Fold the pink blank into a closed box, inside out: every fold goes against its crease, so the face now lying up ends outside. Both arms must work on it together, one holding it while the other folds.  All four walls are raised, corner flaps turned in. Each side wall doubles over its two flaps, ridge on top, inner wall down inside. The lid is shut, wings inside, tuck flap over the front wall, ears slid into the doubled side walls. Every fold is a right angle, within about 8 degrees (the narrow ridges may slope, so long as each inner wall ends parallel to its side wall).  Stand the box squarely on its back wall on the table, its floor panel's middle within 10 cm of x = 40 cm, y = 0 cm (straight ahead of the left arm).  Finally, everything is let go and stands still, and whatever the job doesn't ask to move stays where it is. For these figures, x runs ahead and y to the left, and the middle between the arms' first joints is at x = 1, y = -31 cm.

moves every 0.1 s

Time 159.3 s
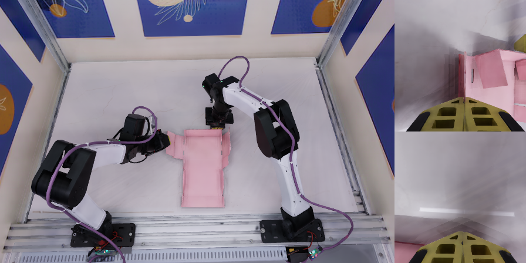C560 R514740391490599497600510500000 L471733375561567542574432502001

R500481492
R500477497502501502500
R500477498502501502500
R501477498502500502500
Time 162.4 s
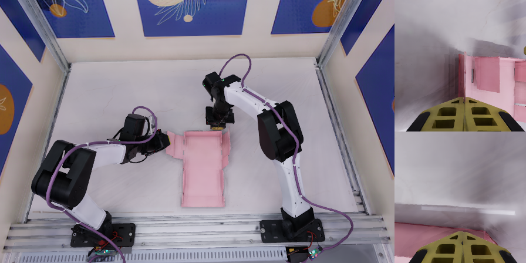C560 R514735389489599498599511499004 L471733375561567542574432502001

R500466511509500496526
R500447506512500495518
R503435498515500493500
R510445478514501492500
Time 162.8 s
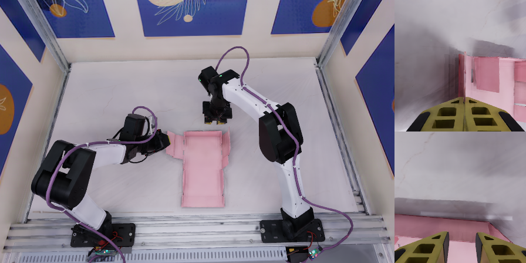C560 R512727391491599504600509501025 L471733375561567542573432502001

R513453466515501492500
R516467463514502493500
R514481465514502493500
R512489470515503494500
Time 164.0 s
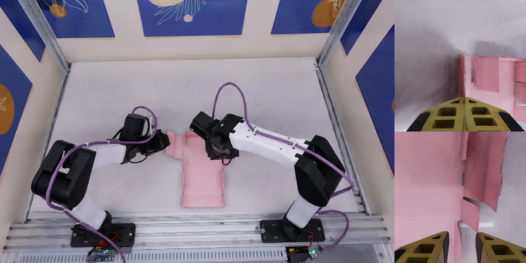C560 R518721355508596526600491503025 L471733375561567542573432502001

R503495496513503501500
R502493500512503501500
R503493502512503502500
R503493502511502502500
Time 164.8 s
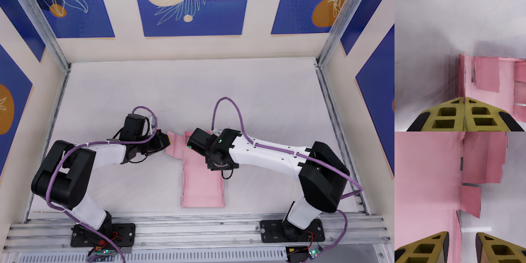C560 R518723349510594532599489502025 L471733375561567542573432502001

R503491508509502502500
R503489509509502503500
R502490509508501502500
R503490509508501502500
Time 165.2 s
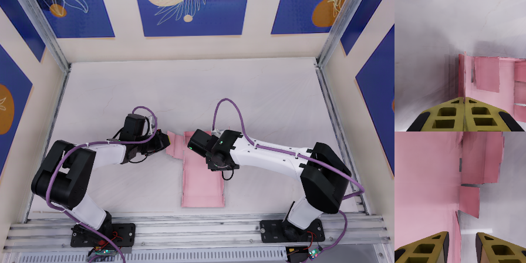C560 R518722349510593534599489501025 L471733375561567542573432502001

R502491508507501502500
R501495505505501501500
R501498503
hold
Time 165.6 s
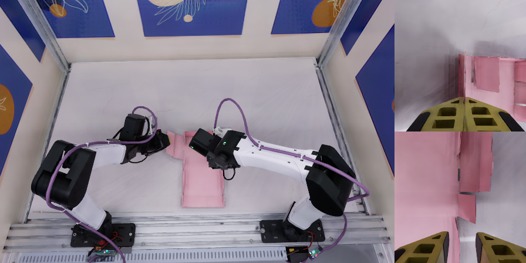C560 R519720351509592539600491500025 L471733375561567542573432502001

hold
hold
hold
R502509501500500506512
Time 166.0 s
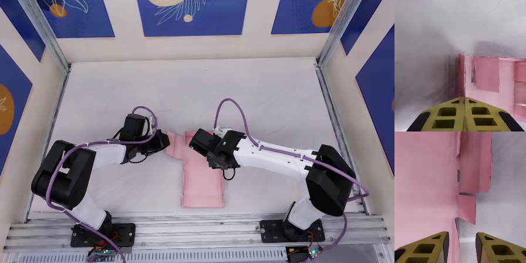C560 R519721351509591540600491499028 L471733375561567542573432502001

R504516503502500512512
R505522504503500517507
R500519509504500520500
R492510511503499518500
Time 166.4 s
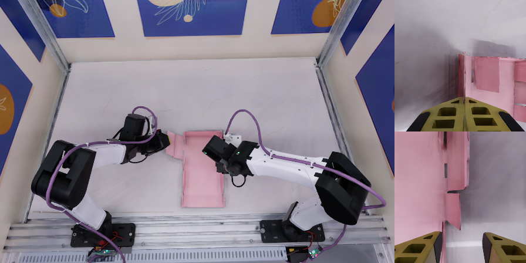C560 R524729350501591542600501496037 L471733375561567542573432502001

R485507513502498513500
R482506513501497509500
R486509511500497506500
R492511507499497503500
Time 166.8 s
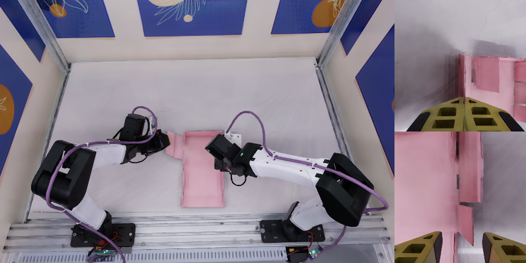C560 R521729353493589546599510496037 L471733375561567542573432502001

R495514505498497502500
R495514505497497501500
R494515506497497501500
R494515506497497501500
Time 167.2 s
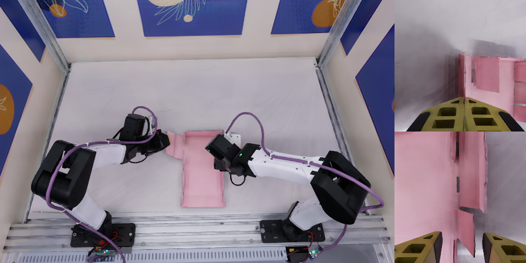C560 R521732354493588546599510497037 L471733375561567542573432502001

R494515506497497501500
R495512504497497501500
R496510503497498501500
R497508501497498501500
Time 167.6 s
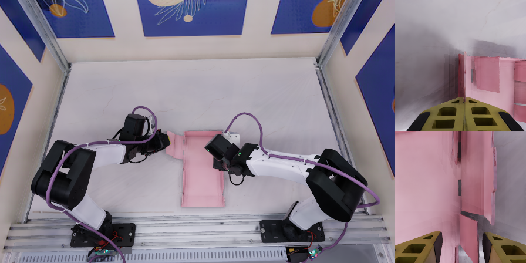C560 R521733355492588546599511497037 L471733375561567542573432502001

R497508501497498501500
R497508501497498501500
R498508500497498501500
R498507500497498500500
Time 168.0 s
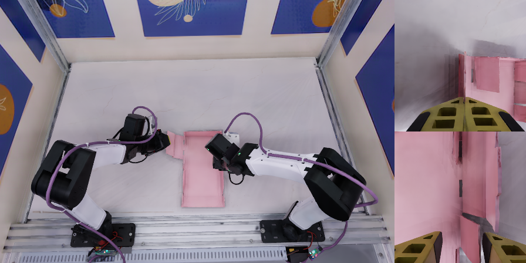C560 R520734356491589545599511497037 L471733375561567542573432502001

R498504499
R498502500
R498499501
R499498502
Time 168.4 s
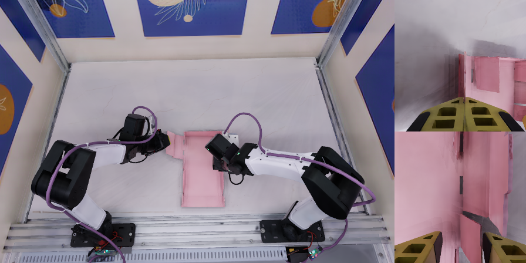C560 R520735355491590543599511499037 L471733375561567542573432502001

R499498502
R499498501
R499498501
R499498501
R499498501
R499498501
R499498501
R499498501
R499498501
R499498501
R499498501
hold
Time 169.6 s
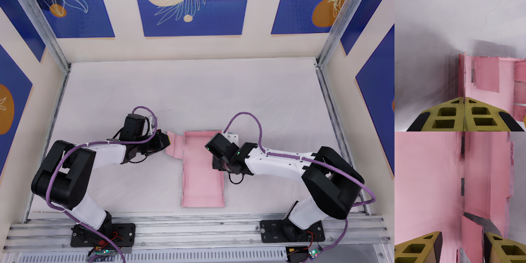C560 R520735356490590543599511499037 L471733375561567542573432502001

hold
hold
hold
R500501499500500496476
R500501499500499492476
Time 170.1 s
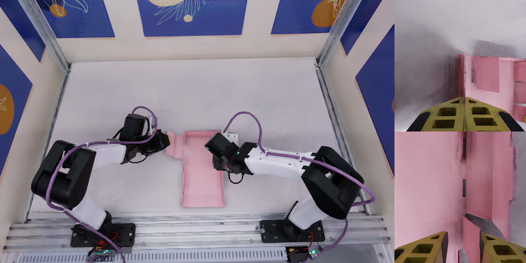C560 R519735356491589544599511499021 L471733375561567542573432502001

R501501499500500488487
R503502497500500485500
R506503495499500483500
R508503494499500482500
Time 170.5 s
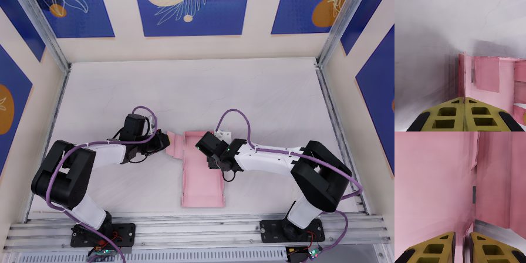C560 R516734358497589545600503500014 L471733375561567542573432502001

R511503494499501486500
R512503493499501489500
R514503493499501492500
R512503494499501494500
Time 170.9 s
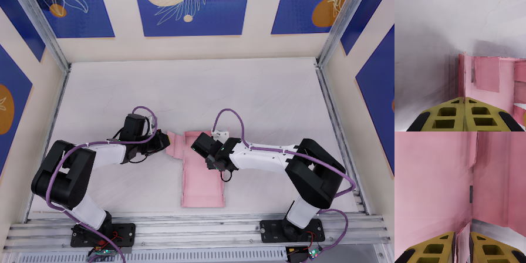C560 R517734357504589545600496500014 L471733375561567542573432502001

R509502494499501495500
R509502495499501495500
R507502495499501496500
R505502496499500497500
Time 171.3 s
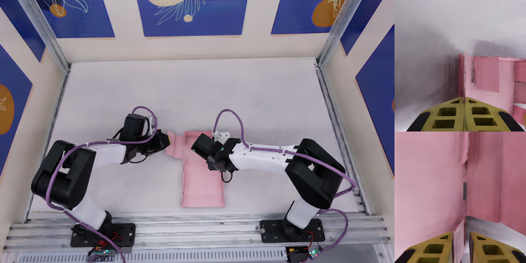C560 R518735356507590544600492500014 L471733375561567542573432502001

R503502498
R502502499
hold
hold
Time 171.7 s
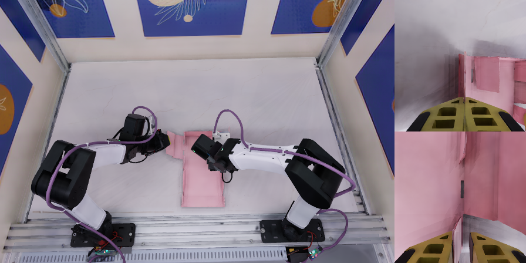C560 R519735356508590544600491500014 L471733375561567542573432502001

R501501500500500500486
R500501500500500500486
hold
hold
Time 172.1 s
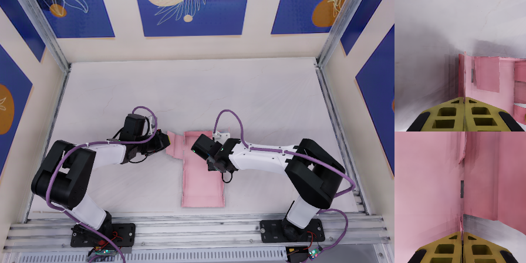C560 R519735356508590544600491499001 L471733375561567542573432502001

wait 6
R500500501493500500499
R500499502486500500499
R499498503479500500499
R499498503475499502499
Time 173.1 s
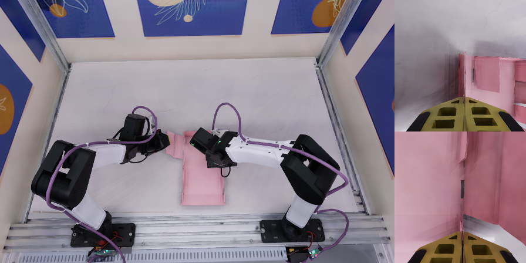C560 R518735357510594534599489501001 L470733375560567543574433502001

R500498502473500502499
R501498501473500502499
R500498500473500502499
R501498500473501503499
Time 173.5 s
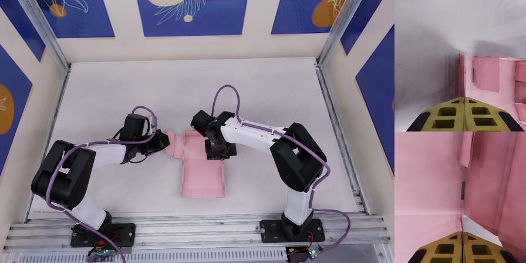C560 R518734359511599509599489504001 L470733375560567543574433502001

R500499500473501503499
R500499500473501503499
R500499500473501503499
R500499500473502503499
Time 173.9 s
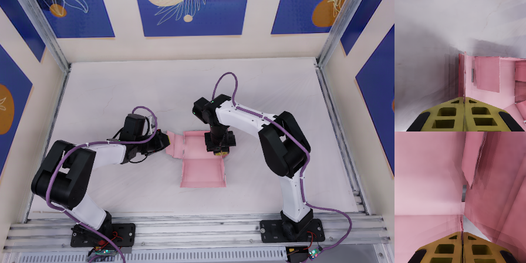C560 R518734361511598485599490507001 L470733375560567543574433502001

R500499498480502503499
R500499496488502503499
R500499495493502503499
R500499495495502503499
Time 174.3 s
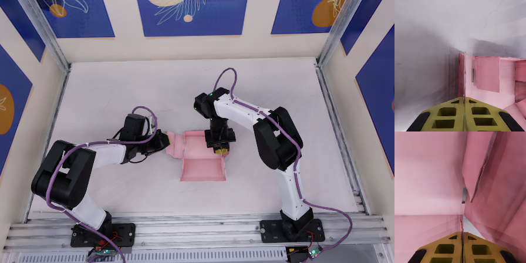C560 R518734362510596476599491507001 L470733375560567543574433502001

R501499495495502502499
R501499495495502502499
R501499495495502502499
R501499495496501501499
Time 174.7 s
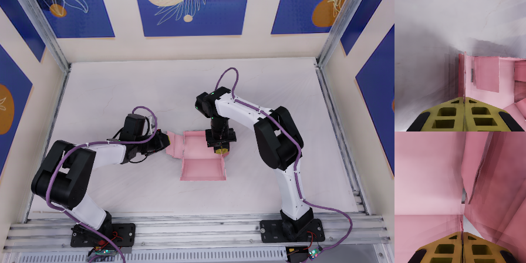C560 R519734362508596474600493506001 L470733375561567542574432502001

R500499496497500501499
R500499496
R500499496
R500499497
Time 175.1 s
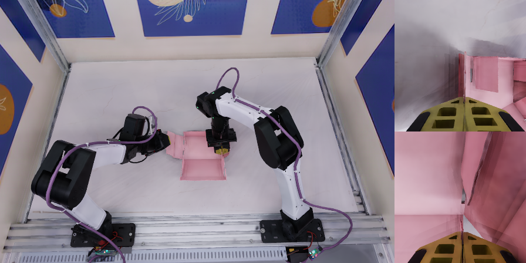C560 R519734362508596473600493505001 L471732375561567542573432502001

R500499497
R500499498
R500499498
R500499498
R500499498
R500499498
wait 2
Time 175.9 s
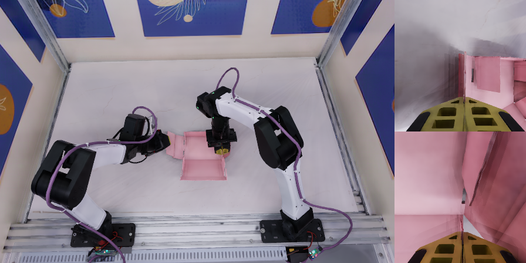C560 R519733361508596472600493506001 L471733374561567541573432502001

hold
hold
R499500499500500500525
R499500499500500500525
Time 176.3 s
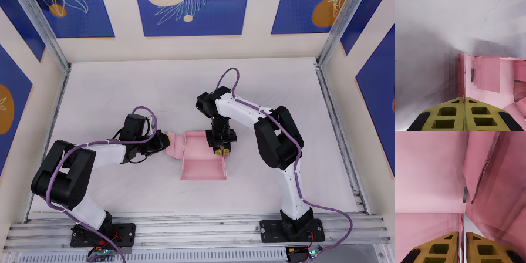C560 R519733361508595471600494506008 L471733374561567541573432502001

R500500501501501499518
R501501504
R502501505502501498500
R502501505502501498500
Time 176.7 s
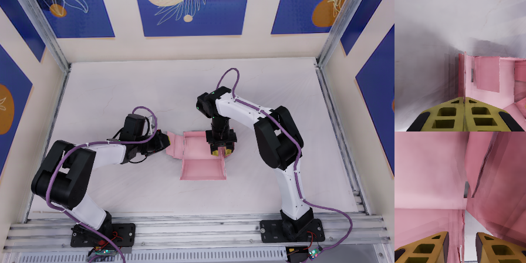C560 R518733360507595470600495506025 L471733375561567542573432502001

R501501505
R499482508504501499500
R497463512507501500500
R498451499509501500500
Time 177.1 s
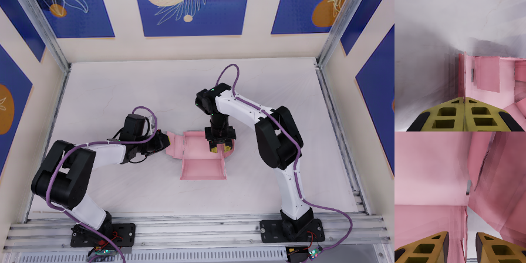C560 R517729363506596472600495505025 L470733375561567542574432502001

R500447480509501500500
R503447461509501499500
R503447451510501500500
R504463464507501500500
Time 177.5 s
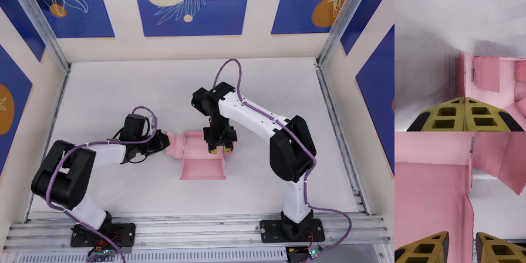C560 R516715352505598480600496506025 L470733375561567542574432502001

R506480481505502499500
R506493496503503498500
R506498500502503498500
R506497500502502499500
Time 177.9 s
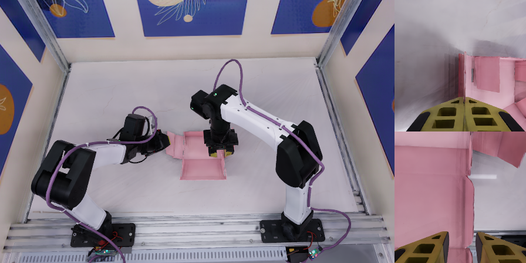C560 R516712349505598481600496505025 L470733375561567542574432502001

R505497500
R504497500
R503496500
R502495501
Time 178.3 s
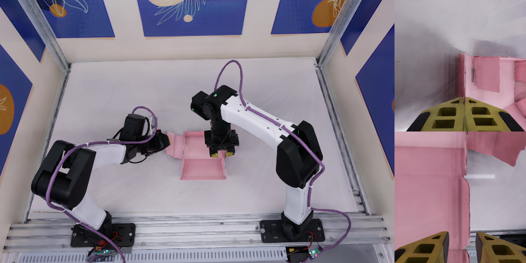C560 R517712349507598481600494504025 L470733375561567542574432502001

R501495501
R500497501
hold
hold
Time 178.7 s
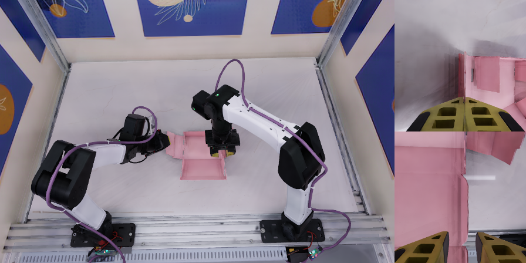C560 R517711349506598482600495504025 L470733375561567542574432502001

hold
R500510499501500500500
R501518498502500500500
R500522499503500501500
R494515504505500503500
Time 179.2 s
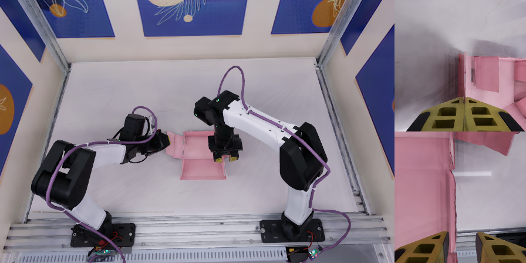C560 R520716346510597480599491504025 L471733375561567542573432502001

R489512508507499505500
R489511508507499505500
R490512507506499504500
R490512506506500504500
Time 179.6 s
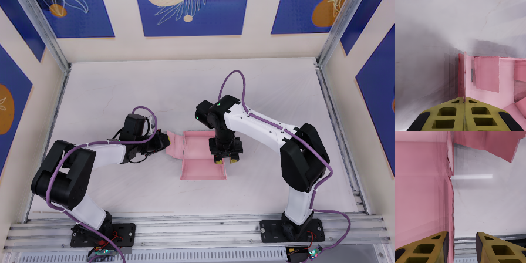C560 R521719346509598482600491503025 L471733375561567542573432502001

R490511506506499504500
R490511505505499504500
R489510506505499504500
R488507506505499504500
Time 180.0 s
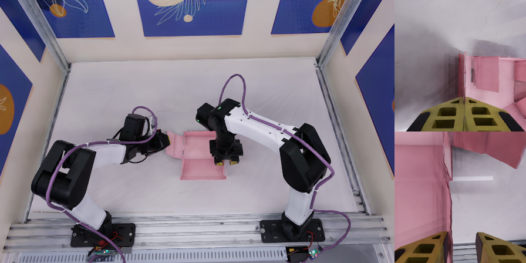C560 R521722346509598483600492503025 L471733375561567542573432502001

R489505506505499503500
R489502505504498503500
R489502505504498503500
R489502504504498503500
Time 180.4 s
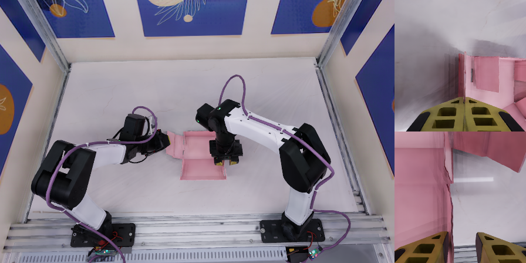C560 R521723346509598484600492502025 L471733375561567542573432502001

R489502504504498503500
R491501503503499503500
R495501503
R498500502
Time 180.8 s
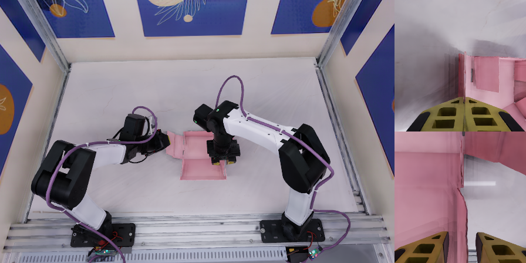C560 R518723347506599487600494504025 L471733375561567542573432502001

hold
hold
hold
R501500500500500500474
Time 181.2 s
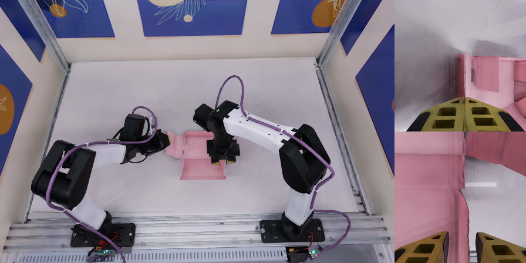C560 R518723347506599488600495503017 L471733375561567542573432502001

R501500500499500500474
R500500500499500500490
hold
hold
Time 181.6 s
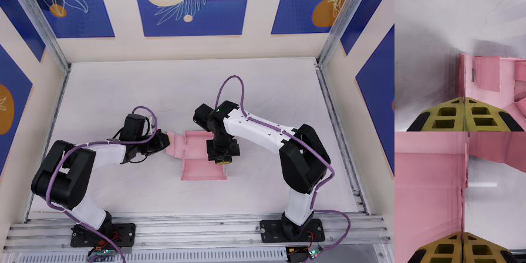C560 R518723347505599488600495504001 L471733375561567542573432502001

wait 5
R501499499506500499499
R501498500513500499499
R501499501520500499499
R500498504524501500499
